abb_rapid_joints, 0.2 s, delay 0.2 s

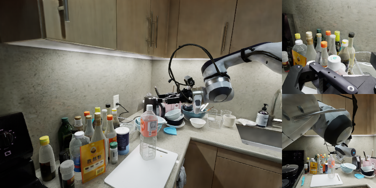R joints -50 53 51 -88 71 141 54, 827 -15 346, 67 73 -15, 74 -67 0, 88. Camera 284 439 520, 82 -53 -21, -53 -85 3
MoveAbsJ [-50.0,52.8,50.9,-87.7,70.6,140.6,54.1], vmax, fine, tool0;
g_MoveTo 87.8;

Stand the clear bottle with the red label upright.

MoveAbsJ [-55.9,44.4,52.3,-94.5,70.6,136.9,57.6], vmax, fine, tool0;
